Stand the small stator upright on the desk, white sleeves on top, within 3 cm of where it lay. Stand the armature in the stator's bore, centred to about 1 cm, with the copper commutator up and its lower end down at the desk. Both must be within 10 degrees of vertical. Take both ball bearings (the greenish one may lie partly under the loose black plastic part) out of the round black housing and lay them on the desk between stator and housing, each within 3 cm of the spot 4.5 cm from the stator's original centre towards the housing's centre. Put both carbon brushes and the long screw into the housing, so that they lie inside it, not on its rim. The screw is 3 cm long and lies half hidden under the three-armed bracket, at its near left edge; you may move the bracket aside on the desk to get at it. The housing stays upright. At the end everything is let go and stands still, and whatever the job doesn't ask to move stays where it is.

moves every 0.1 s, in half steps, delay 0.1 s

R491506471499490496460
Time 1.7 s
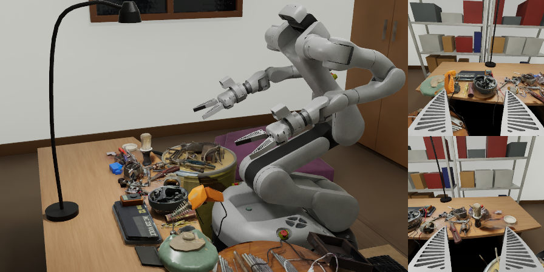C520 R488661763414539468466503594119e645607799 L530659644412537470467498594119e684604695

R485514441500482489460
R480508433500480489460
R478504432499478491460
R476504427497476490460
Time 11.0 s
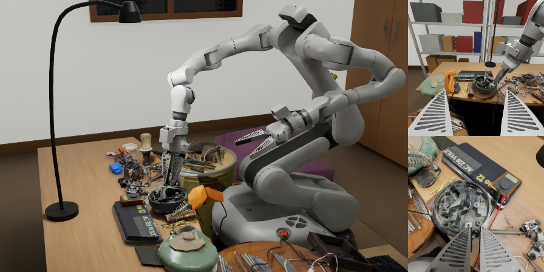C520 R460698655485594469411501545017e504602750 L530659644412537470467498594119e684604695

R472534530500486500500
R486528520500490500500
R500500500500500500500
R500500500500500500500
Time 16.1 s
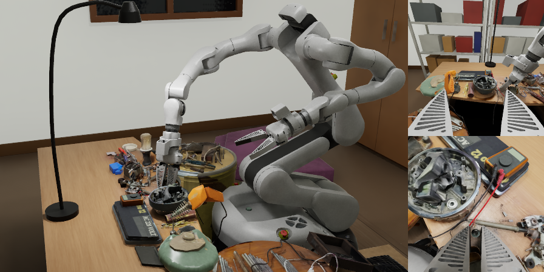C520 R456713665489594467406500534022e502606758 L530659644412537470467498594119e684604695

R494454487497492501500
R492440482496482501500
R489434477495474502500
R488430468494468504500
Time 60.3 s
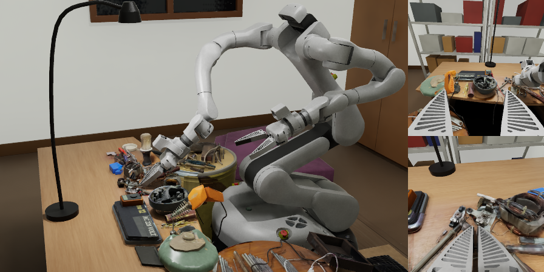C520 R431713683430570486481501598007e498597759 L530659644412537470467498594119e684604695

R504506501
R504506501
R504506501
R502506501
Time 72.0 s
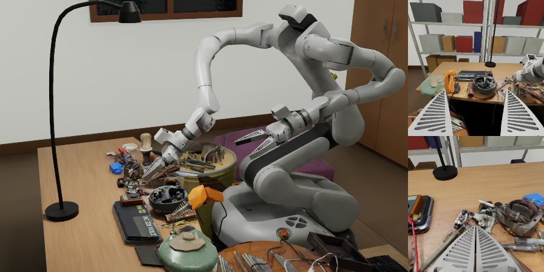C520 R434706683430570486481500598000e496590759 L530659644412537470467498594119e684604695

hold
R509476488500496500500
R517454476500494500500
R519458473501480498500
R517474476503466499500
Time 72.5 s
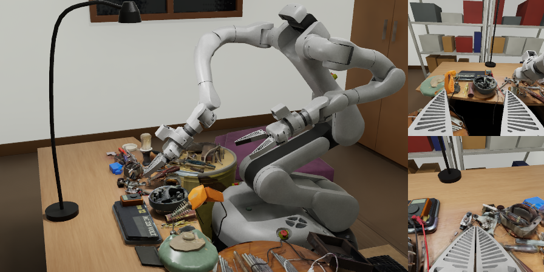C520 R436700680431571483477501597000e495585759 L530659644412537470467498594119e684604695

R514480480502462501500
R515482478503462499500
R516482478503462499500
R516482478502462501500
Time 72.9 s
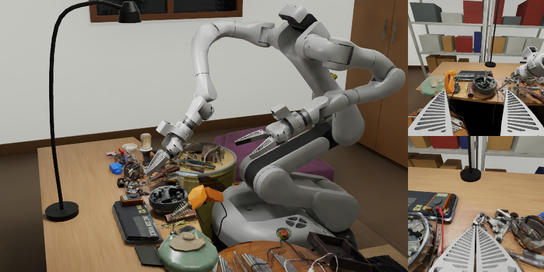C520 R439696675438571467452500588000e493576765 L530659644412537470467498594119e684604695

R516484478503462499500
R516486478503462499500e494474534
R516486480502462501500e495482532
R514492484503464499500
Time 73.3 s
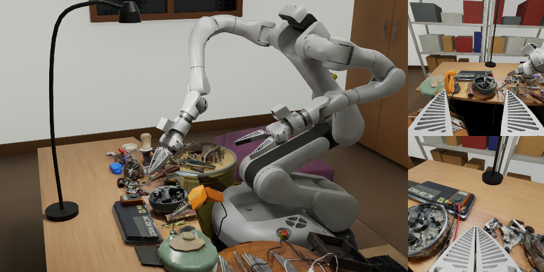C520 R443693669450572452430499571000e492570770 L530659644412537470467498594119e684604695

R517492476503462499500
R522492470502462501500
R525498467502462501500
R529504462503462499500
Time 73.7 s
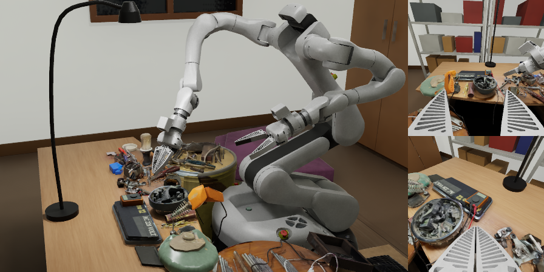C520 R448691663465572440413500550000e492567772 L530659644412537470467498594119e684604695

R529506462503462499500
R535512464504462499500
R536516466504462499500e501532485
R535516464504462499500e502540484
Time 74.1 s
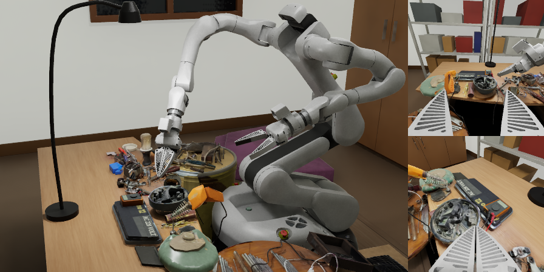C520 R454690653483573434403500524000e492568769 L530659644412537470467498594119e684604695

R519516483503480499500
R520520486503484499500
R526524482503478499500
R520522486503482499500
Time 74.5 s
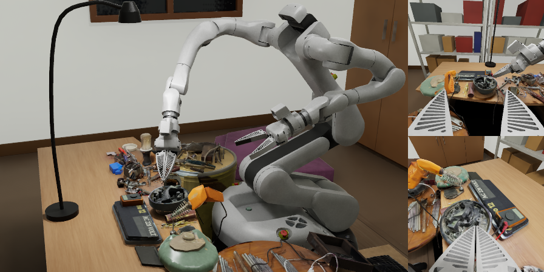C520 R458692648495573432400500507000e492574766 L530659644412537470467498594119e684604695

R514528497503492499500
R509532503
R511532506
R509522505
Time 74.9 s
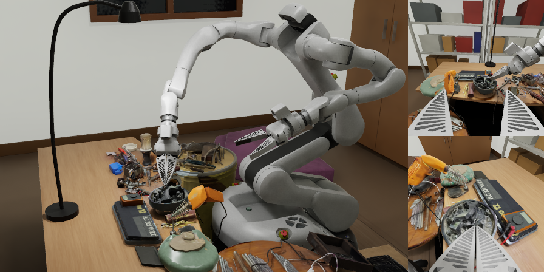C520 R459695646499574432400500502000e493579763 L530659644412537470467498594119e684604695

R507520505
R505520504
R507520505
R509520503
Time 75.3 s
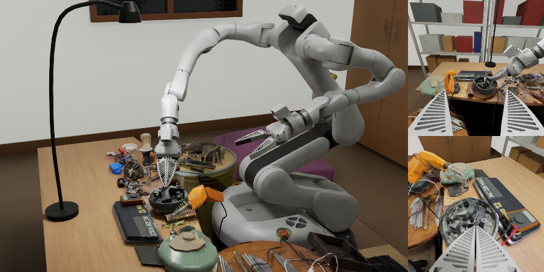C520 R459697645499574432400500502000e493580763 L530659644412537470467498594119e684604695

R509522503
R507518505
R504512506
R504510506
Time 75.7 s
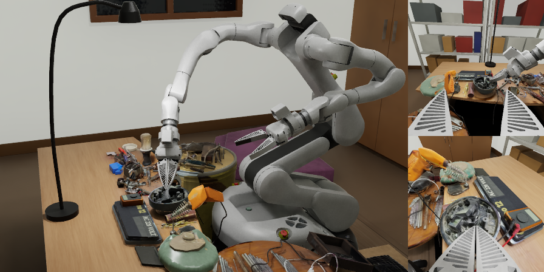C520 R460699645499574432400500502000e494582762 L530659644412537470467498594119e684604695

R506510507
R506510507
R505506504
R503504503
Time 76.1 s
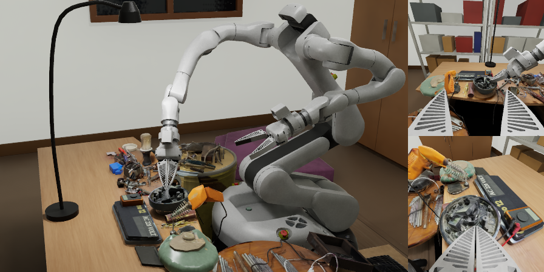C520 R460700646499574433400500502000e494582762 L530659644412537470467498594119e684604695

R504502501
hold
hold
hold
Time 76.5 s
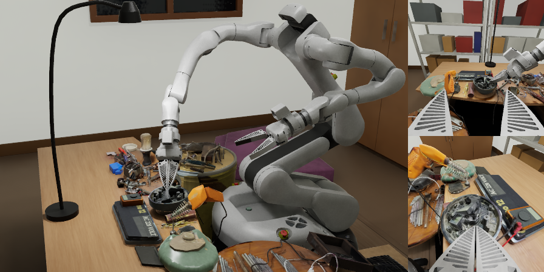C520 R461700646499574433400500501000e494582762 L530659644412537470467498594119e684604695

hold
R498500499500500500512 L500500500500500500460
R498500499500500500512 L500500500500500500460
R497500501500500500509 L500500500500500500460
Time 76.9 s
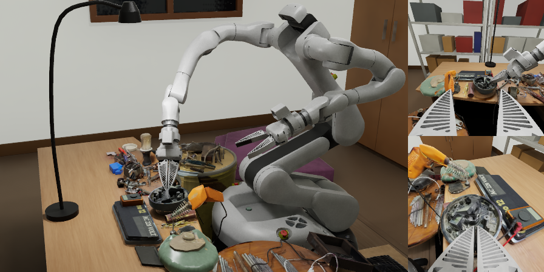C520 R461700646499574433400500501003e494582762 L530659644412537470467498594098e684604695

L500500500500500500460
L500500500500500500460
L500500500500500500473
L500500500500500500488
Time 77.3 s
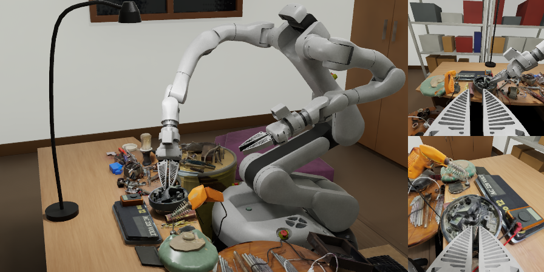C520 R461700646499574433400500501010e494583762 L530659644412537470467498594021e684604695

hold
hold
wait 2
R501494503 L470506506500506494500
R501488504 L443512511498512487500
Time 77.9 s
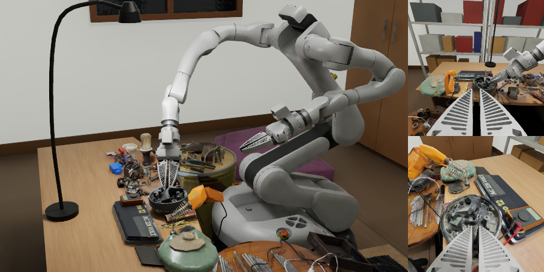C520 R460700646499574433400500501010e494583762 L530659644412537470467498594012e684604695

R499486502 L440500508497512490500
R493474506502504501500 L437498504497512490500
R493462514504508499500 L429504508498516487500
R491460512503508499500 L435498508497514490500
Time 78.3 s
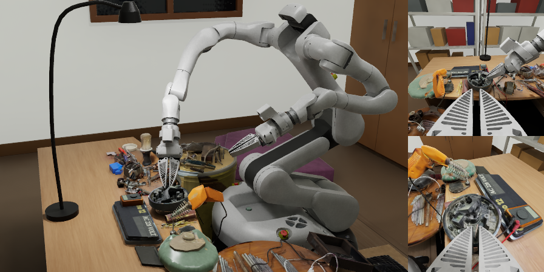C520 R461698648499575434400501503011e493578764 L519663647415548478476501597012e673625683

R489456517503512497500 L433494508496512492500
R488452527508516495500 L428502512498514489500
R489456524508514496500 L437500509499512491500
R485468535508518496500e497464525 L435498508499514491500
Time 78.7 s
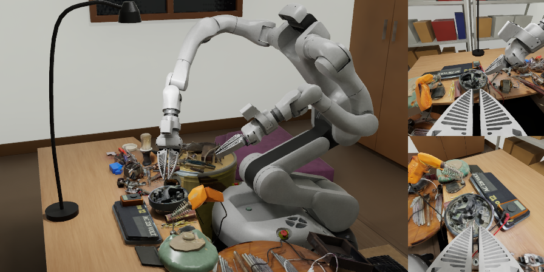C520 R459691654495579438401503511011e492569766 L506665649417555486485503599012e651643668

R483482553511524493500e498470529 L429506512498516493500
R486488538508516495500 L455500496496508488500e433458339
R493488519505508498500 L469498491497504486500e442442345
R489488534508516495500 L459504491496508482500e407430334
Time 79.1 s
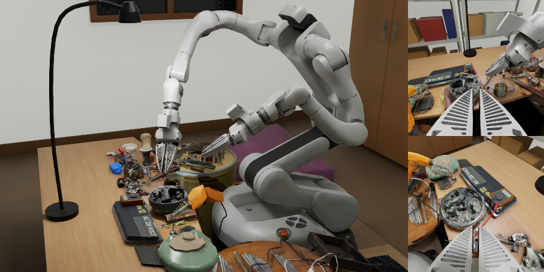C520 R456689662491583445403504523011e492563770 L495666653418557494494503600012e637645652

R484488556512524491500 L437508492496512477500e372422332
R485488548511520493500 L434502482493512478500e368424356
R487488548510520495500 L421500477493512478500e355420372
R485490558513524494500e500488523 L410498473492514480500e352418397
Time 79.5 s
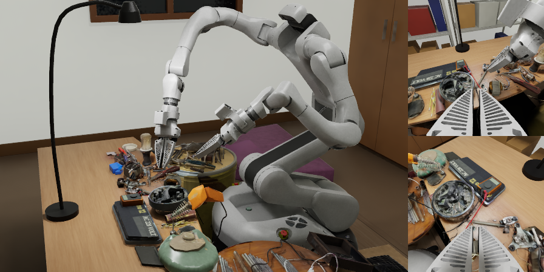C520 R453688673487587453407506537011e492560772 L488670658425566501503502600012e622637633

R486490550511520493500e499494521 L421486465491508490500e393432433
R486492550511520493500 L428486480495508492500
R482490555513524494500 L428498499498512489500
R485490548510520495500 L435492497497510490500e417438472
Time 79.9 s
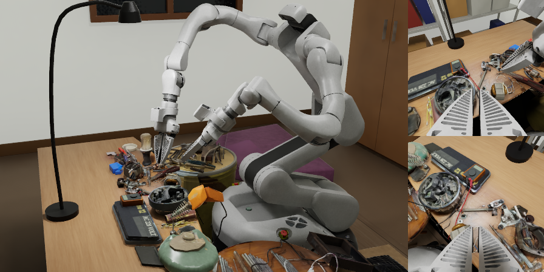C520 R451688684485592463414507551011e492558775 L474672657433574506513504599012e599624619

R483498551510518495500 L434492495497510490500e418430474
R482504561511520493500 L425496496498512489500
R483502551508516495500e496510518 L431490490496510492500
R484508550508516496500e494516521 L438502501498510493500
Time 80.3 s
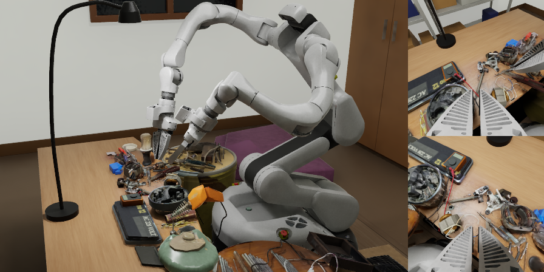C520 R447688696484595473422505563011e492557777 L462675658442581510522503597012e581613616

R487520559508516495500 L438522507498510489500
R492520550507514494500 L445516510499510491500e430432506
R490520552507514494500 L450518509500508494500e440434508
R488522557508516495500 L446526495498504495500
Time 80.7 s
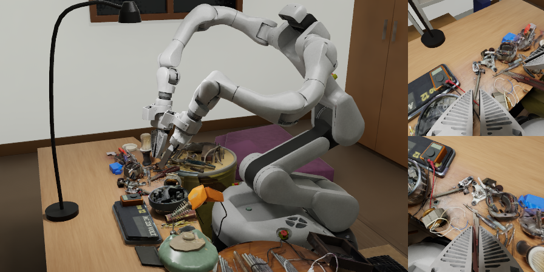C520 R444691707485597480429503570011e492560781 L453683661451586515531501595012e567603618

R490520552508514496500 L454528504498504495500
R490522550508514495500e497526514 L460534515498506493500
R488524555508516495500e496530516 L460544515499506491500e436460540
R491522552507514494500 L460538515500506494500e442460543
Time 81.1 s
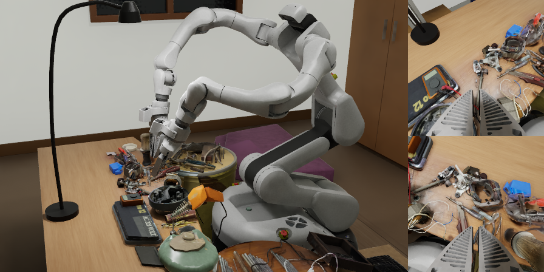C520 R440696719486598488436500577011e491563782 L447693663458589515535501594012e556596624

R499512525501508496500 L457520506
R503504503 L468520505498502499500
R506500496 L481526506e472490530
R504500495 L481516506
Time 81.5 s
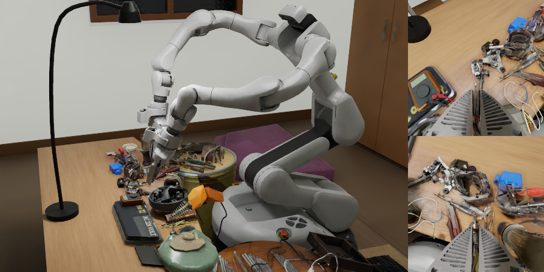C520 R439698725487599490440500580011e491565784 L442701664461591515537500593012e548592631

R504498495 L483510505
R501498496 L489512502
L492512499
L494510500
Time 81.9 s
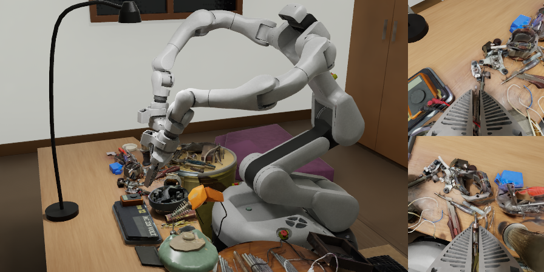C520 R440698725487599490440500580011e491565784 L439703665461591516537500593012e545592634

L494510500
L496510501
L496510501
L496510501
